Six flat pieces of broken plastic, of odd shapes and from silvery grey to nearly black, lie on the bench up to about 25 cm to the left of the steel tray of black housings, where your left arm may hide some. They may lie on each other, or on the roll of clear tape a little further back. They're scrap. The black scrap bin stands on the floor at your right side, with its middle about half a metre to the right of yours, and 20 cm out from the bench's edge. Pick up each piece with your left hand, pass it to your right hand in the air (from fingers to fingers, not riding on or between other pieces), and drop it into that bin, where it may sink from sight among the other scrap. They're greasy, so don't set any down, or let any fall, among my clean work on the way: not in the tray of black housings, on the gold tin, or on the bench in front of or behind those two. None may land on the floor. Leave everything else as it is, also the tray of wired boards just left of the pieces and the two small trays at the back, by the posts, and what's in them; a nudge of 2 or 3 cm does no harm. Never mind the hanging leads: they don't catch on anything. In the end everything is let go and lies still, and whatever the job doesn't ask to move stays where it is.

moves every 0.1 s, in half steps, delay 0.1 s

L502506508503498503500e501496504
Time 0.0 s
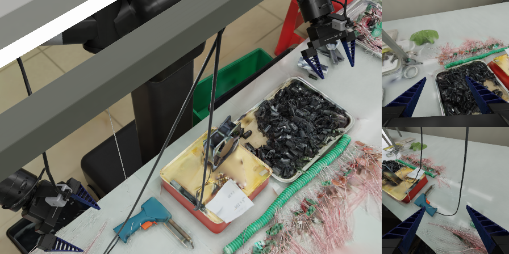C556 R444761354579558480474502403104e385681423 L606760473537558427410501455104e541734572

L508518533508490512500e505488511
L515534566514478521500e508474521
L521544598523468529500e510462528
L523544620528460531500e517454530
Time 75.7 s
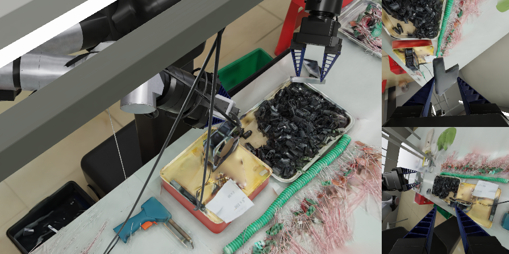C556 R523722412568569525466560428047e413662393 L573732440486570430581467451059e588716548

R573444508499500488500 L459448425485532490490
R571444508499500488500 L461448426485532490490
R571444508499500490500 L459448426485532490490
R561452509498500494500 L467458437493518496490
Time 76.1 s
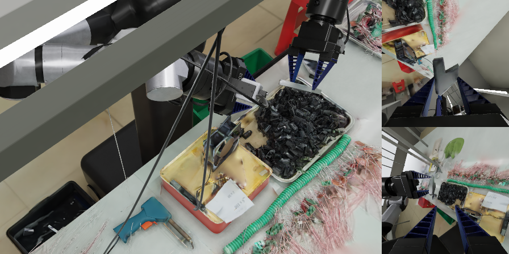C556 R538712414573564525470562427047e423656390 L565721425475564427564455438059e593714531

R550460506 L473466450
R528478502 L479476471
R508492500 L484486488
L488492495
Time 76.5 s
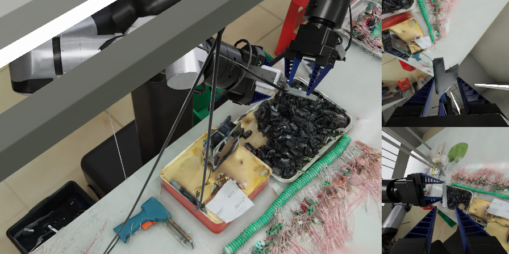C556 R546706415574563525471562427047e431652389 L560715417471562427561453436059e595711520

L488490495
L488492495
L488492495
L490494495
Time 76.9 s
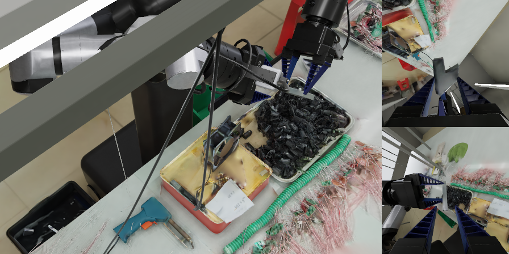C556 R546705415574563525471562427047e431652389 L558713416471563427561453436059e596710518

L491494497
L491494497
L493494496
L493496496
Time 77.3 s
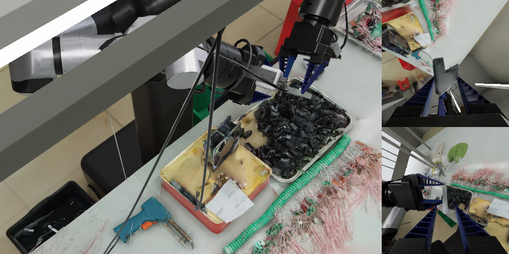C556 R546705415574563524471562427047e431652389 L556712416471562427561453436059e596709516

L493496498
L493496498
L493496498
L493496496
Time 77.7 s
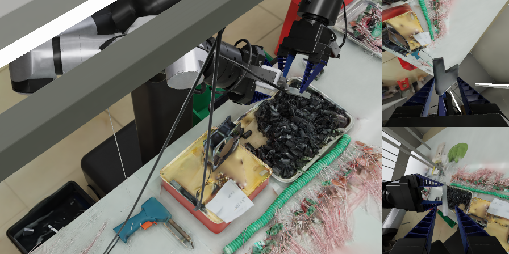C556 R546705415574563524471562427047e431652389 L555711415471563427561453436059e596708515

L493496496
L493496496
L493496498
L493496498
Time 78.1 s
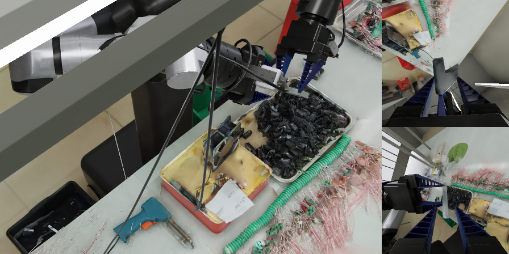C556 R546705415574563524471562427047e431652389 L554710415471562427561453436059e596708514

L495496497
R500500500500500500460 L497498497
R500500500500500500460
R500500500500500500467
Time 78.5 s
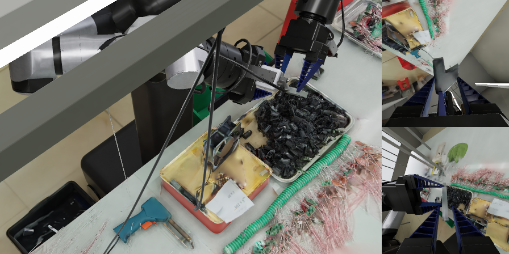C556 R546705415574563524471562427023e431652389 L553709415471562427561453436059e596707513

R500500500500500500486
R499500498500500500489
R499500498500500500489
R500500500500500500489
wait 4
L500500500500500500514
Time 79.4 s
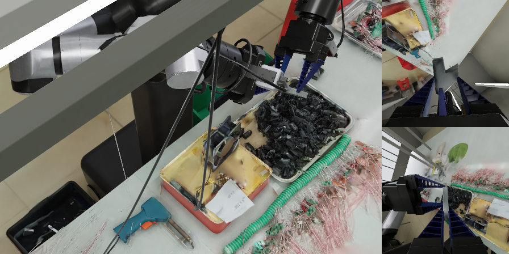C556 R546705415574563524471562427012e431652389 L553709414471563427561453436059e596707513

L500500500500500500513
L500500500500500500510
hold
hold
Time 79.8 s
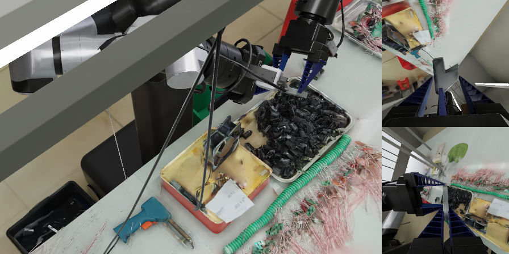C556 R546705415574563524471562427012e431652389 L553709414471563427561453436070e596707514

hold
L512474532
L525448562
L520462540
L507490510
hold
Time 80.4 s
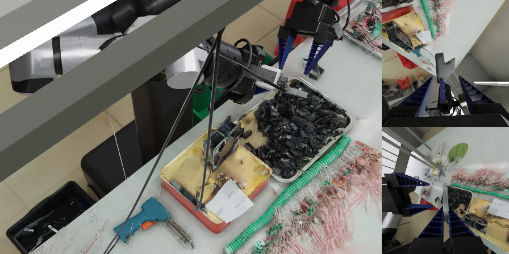C556 R546705415574563524471562427012e431652389 L556703422471562427561453436070e597704518

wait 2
R490512482501504502490e491506498
R463544432505512511490e473518500
R416594377512524526490e451534502
R360636343522536537490e429548508
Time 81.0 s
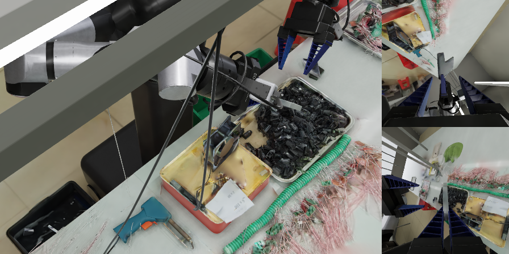C556 R540712406572566522464562430012e426655389 L556703422471563427561453436070e597704518

R299668355531540543490e413556522
R243684399543540546490e403558539
R335610457529524529490e443530527
R320602499533524526490e442530538
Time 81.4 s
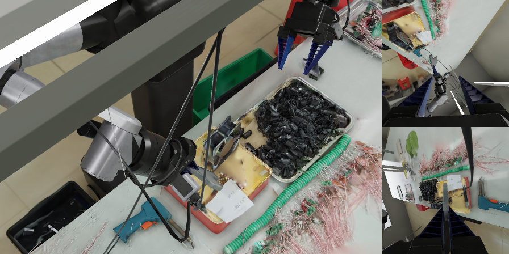C556 R500744381555580522432559457012e409666394 L556703422471563427561453436070e597704518

R250620545550528527490e419542564
R321586543539524520490e443530546
R350554572537522512490e455520551
R314550620548526509490e442522573
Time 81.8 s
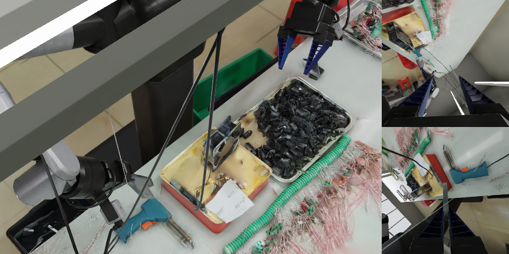C556 R461762388548580536419556484012e397672404 L556703422471563427561453436070e597704518

R306544649553532509490e444520585
R376514622538526501490e464510567
R431502577523516500490e481504541
R476500530508506500490e494502514
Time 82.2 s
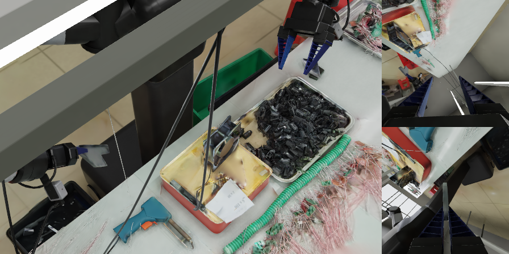C556 R430768413553569550417553516012e388675417 L556703422471563427561453436070e597704518

R497498505
hold
hold
hold
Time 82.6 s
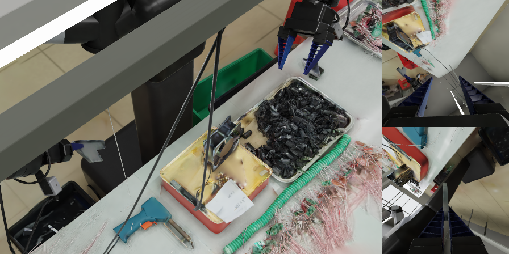C556 R428768415554568550417553518012e387675419 L556703422471563427561453436070e597704518

R494508493496500501490e499502502
R475532478487502504490e493512511
R446564458472506510490e486526523
R416592443463508515490e483540534
R394614438456508519490e482556539
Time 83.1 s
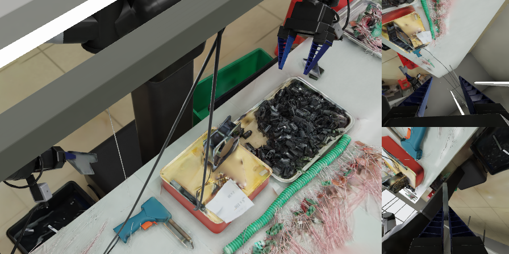C556 R420778409551577539415551512012e386679423 L556703422471563427561453436070e597704518

R375634445453506524490e483572542
R366648464458500527490e490588545
R370660491463494530490e502604541
R384670516470488532490e513612538
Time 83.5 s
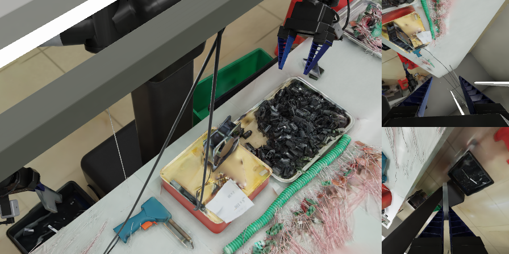C556 R392807400535593510407535497012e383695432 L556703422471563427561453436070e597704518

R409674546478478532490e526616532
R443672561486468529490e540618524
R477662571493460525490e551614518
R508646569496454522490e560604512
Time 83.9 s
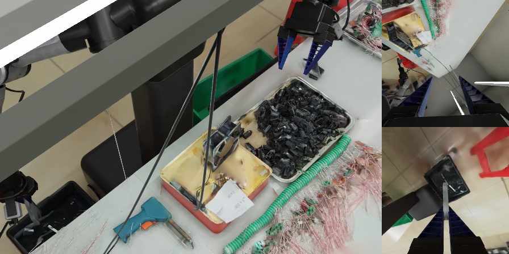C556 R375843410512599499404511473012e389718439 L556703422471563427561453436070e597704518

R531624562499452517490e564590506
R546602551501452510490e563576502
R550580533500456508490e558560499
R542556521500466506490e546542499
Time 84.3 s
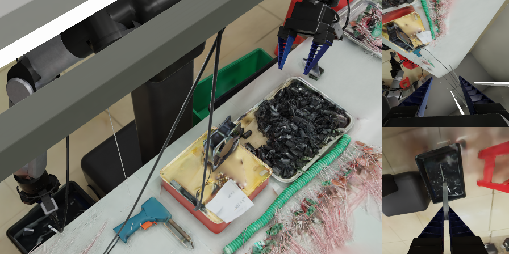C556 R381867422501600500419501441012e401735440 L556703422471563427561453436070e597704518

R528530510501480502490e527522498
R509510503500492500490e510508497
hold
hold
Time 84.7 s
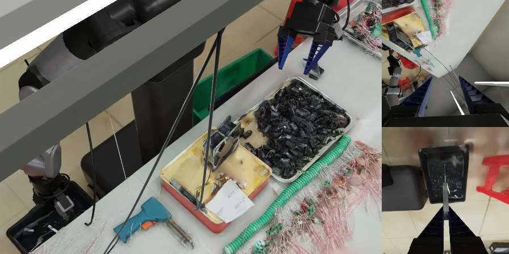C556 R386873424499600500427500432012e406740440 L556703422471563427561453436070e597704518

hold
hold
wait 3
R500500500500500500537
R500500500500500500537
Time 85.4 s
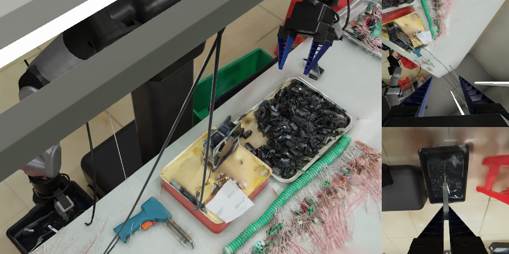C556 R386873424499600500427499432016e406740440 L556703422471563427561453436070e597704518

R500500500500500500527
R500500500500500500508
hold
hold
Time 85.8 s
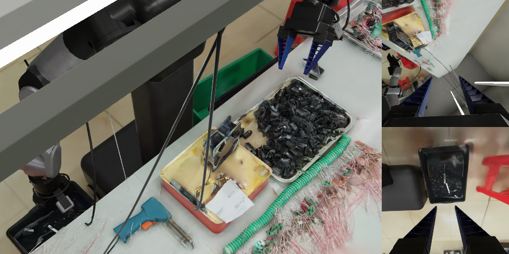C556 R386873424499600500427499431047e406740440 L556703422471563427561453436070e597704518

hold
R503474497501500498500
R507448496501498496500
R513418500502496491500
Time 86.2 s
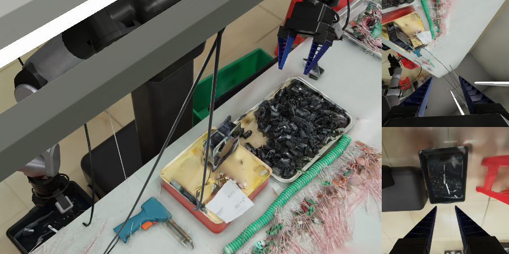C556 R386868422500600499427500432047e400733441 L556703422471563427561453436070e597704518

R520402504505496488500
R518394499505496488500
R520394496503496489500
R518392497503496489500
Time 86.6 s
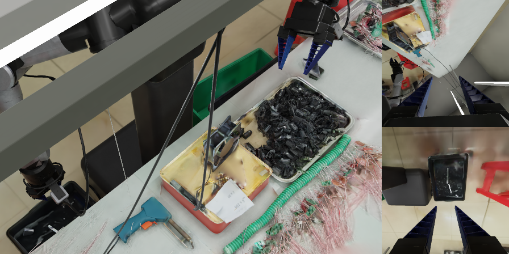C556 R389847421508600502429507430047e387714442 L556703422471563427561453436070e597704518

R518392497503498489500
R522394496502498487500
R525396495502496487500
R541404490505496488500
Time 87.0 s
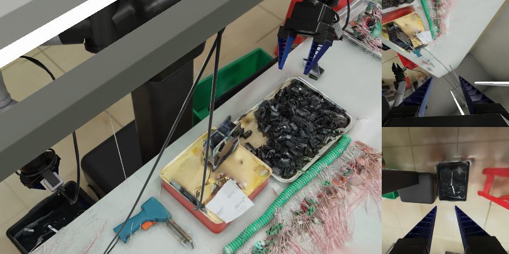C556 R394825420518598504431515429047e382694440 L556703422471563427561453436070e597704518

R558412485504496486500
R573422480504496484500
R575428480504496484500
R581430478504496484500
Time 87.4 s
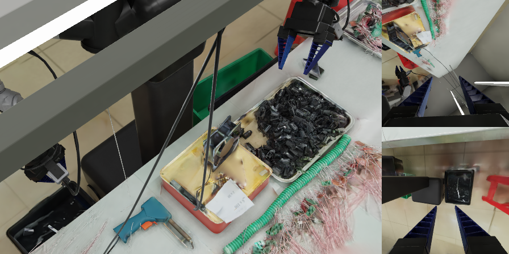C556 R406810416527596507434523428047e382682438 L556703422471563427561453436070e597704518

R579432479504494484500
R581432478504494484500
R579432477502496485500
R547460488502498491500
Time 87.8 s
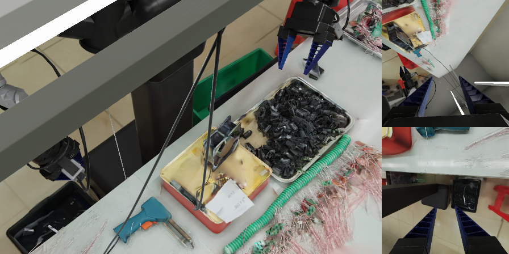C556 R423796411538592510440533427047e383676437 L556703422471563427561453436070e597704518

R512488499
R499498504
hold
hold
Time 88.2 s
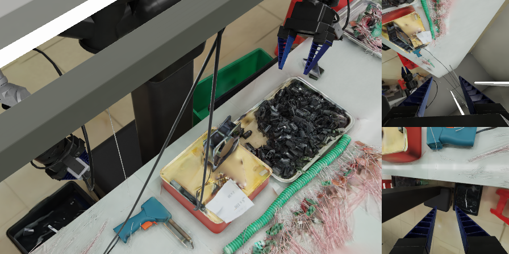C556 R427792410540591510441534427047e383674436 L556703422471563427561453436070e597704518

L504504501500498500500e499502504
L520516503503492503500e497510511
L539534505506486507500e496522520
L557556510511480509500e491532532
L575576520516474512500e488538543
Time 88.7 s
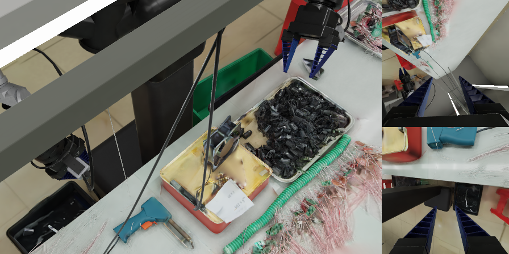C556 R427792410540591511441534427047e383674436 L561708423475564428566457439070e596708522

L585592533519468513500e482542553
L593608547522464512500e476544561
L595624566527462513500e470542567
L594634585529460514500e464538575
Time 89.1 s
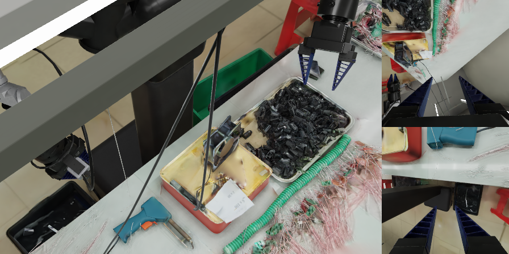C556 R427792410540591511441534427047e383674436 L582732433487574434584473453070e591717535

L588642607533458513500e457532580
L579644627537458512500e453526581
L566640645539458511500e449518580
L553632659539460511500e447508580
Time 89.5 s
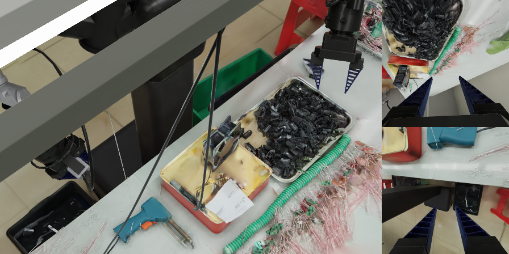C556 R427792410540591511441534427047e383674436 L598761458498588453597490476070e582722552

L540622670540464509500e446500577
L526606674540466507500e446492570
L513588669537468506500e448488563
L504570662535472504500e451484554
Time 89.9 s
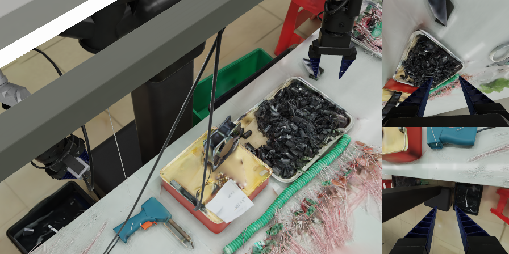C556 R427792410540591511441534427047e383674436 L604781489501597476600498496070e572722565

L498554642531478505500e461482545
L495538616526482505500e468482534
L495524587520486503500e476486524
L496514551511492501500e484492515
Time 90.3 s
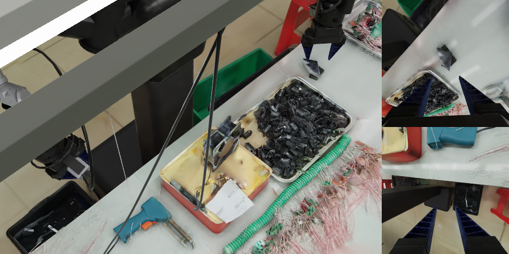C556 R427792410540591511441534427047e383674436 L604791516500600497599500511070e565719573

L500506521e492496507
L502502506
hold
hold
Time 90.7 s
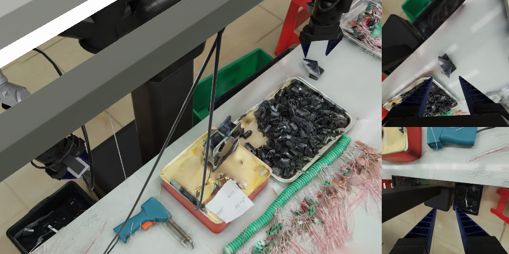C556 R427792410540591511441534427047e383674436 L603793521500600500599500513070e563718575

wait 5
L500522500500500500490
L500544500500500500490
L496554499499500502494
L498552499
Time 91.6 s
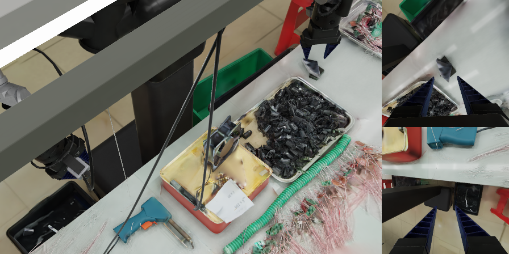C556 R427792410540591511441534427047e383674436 L604798521500600500599500513061e562720574

L498542499
L495530497
L497518497
L498512499
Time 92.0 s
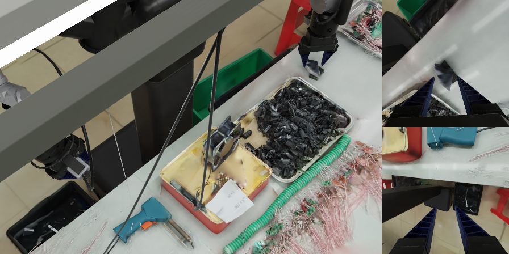C556 R427792410540591511441534427047e383674436 L604806522500600500599500513061e561723573

L499506498500500500460
L499504496500500500460
L499502496500500500460
L497502497500500500460
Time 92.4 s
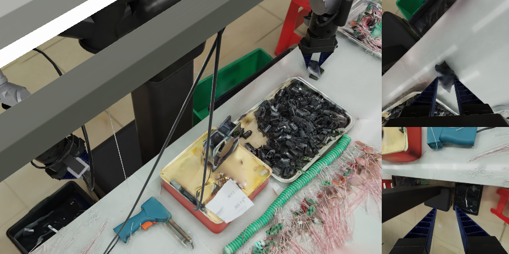C556 R427792410540591511441534427047e383674436 L604807522500600500599500513040e561724572

L497502497500500500460
L497502497500500500460
L497480497
L497458497
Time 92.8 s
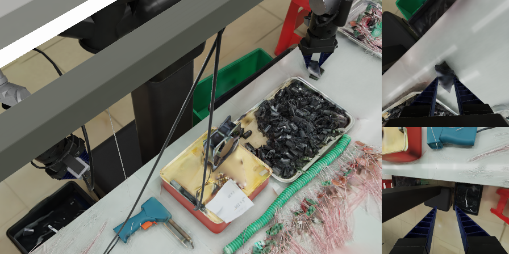C556 R427792410540591511441534427047e383674436 L604806521500600500599500513040e562723573

L502428499
L500412500
L502444499
L502484499
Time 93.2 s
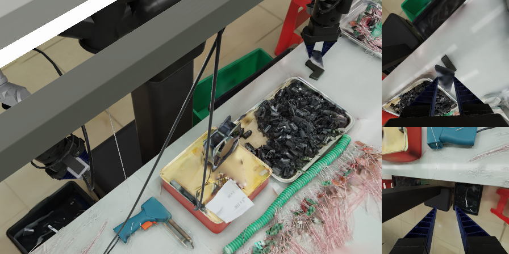C556 R427792410540591511441534427047e383674436 L604793521500600500599500513040e563718575

hold
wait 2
R521484494499498498500 L490484482496506499490
R542468487501498496500 L484470461489512499490
R566452483502498491500 L480456441484518496490
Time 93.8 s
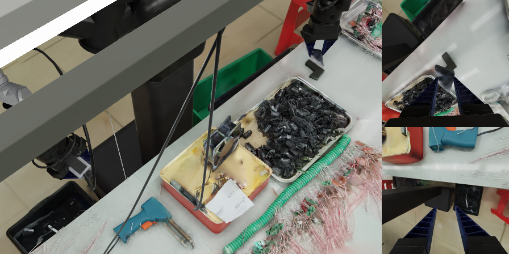C556 R430790410541591511442535427047e383673436 L602790518500600498599500511040e563717575

R580440481501498489500 L476446428482522495490
R586436481501496489500 L473442423480524496490e518482499
R587436483501496489500 L475440422480524496490e520480496
R587436485501496489500 L473442424479524494490
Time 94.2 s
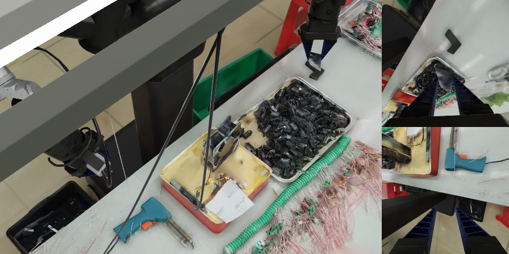C556 R446778406547587513445540427047e384671432 L597780504501599484600498495040e565716574

R590436486501496489500 L472440421479524494490
R590434486501494489500 L470440421479524494490
R590434488499494490500 L472440421479524494490
R591436492499496490500 L470442421479524494490
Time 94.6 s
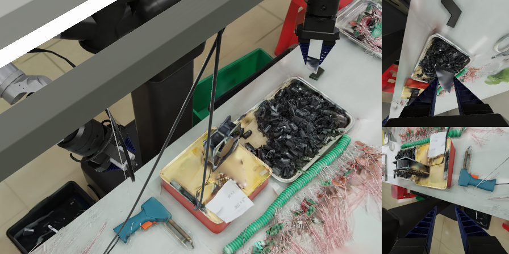C556 R464765403553584516449546427047e386670426 L590768488500595470598493479040e570715571

R591434496501496489500 L470442421480524496490
R589434497501496489500 L467442424480524496490
R589434499499496488500 L467442424479524494490
R590434500499496488500 L465442423480524496490
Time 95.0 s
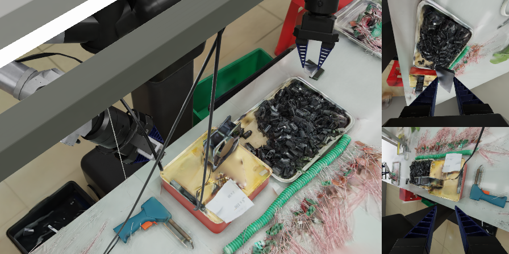C556 R482751403558580518453550427047e390670416 L584756472497590456593486465040e577715565

R590434502501496489500 L465442423480524496490
R589434505501496489500 L465442425479524494490
R589432505499496488500 L463442425479524494490
R590432509499496488500 L463442425480524496490
